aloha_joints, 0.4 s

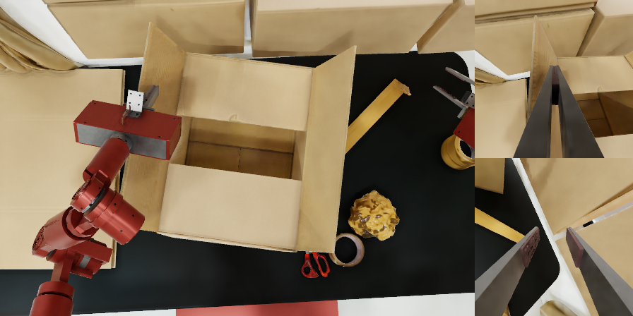R joints 146 -68 -70 -63 43 87 -95, 643 -426 241, 73 43 -53, 68 -41 60, 39. L joints -149 -89 132 -107 -17 106 -40, 592 209 377, 73 -20 -65, -24 -97 3, 0. Camera 285 60 1221, 20 -1 -98, -4 -100 0
[-2.593, -1.561, 2.297, -1.869, -0.290, 1.851, -0.691, 0.00, 2.545, -1.187, -1.217, -1.102, 0.756, 1.521, -1.656, 0.42]

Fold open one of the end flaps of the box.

[-2.641, -1.640, 2.280, -1.824, -0.267, 1.901, -0.679, 0.00, 2.545, -1.187, -1.217, -1.102, 0.756, 1.521, -1.656, 0.42]
